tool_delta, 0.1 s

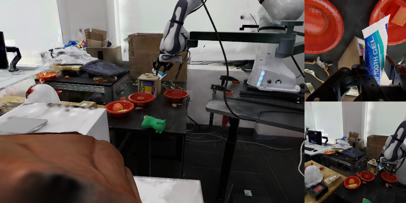R 48 352 1276, -21 93 30, -96 -14 -24, 34. Camera 558, 0 39 92, 100 0 0

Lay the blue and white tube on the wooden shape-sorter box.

R462516515498501495466
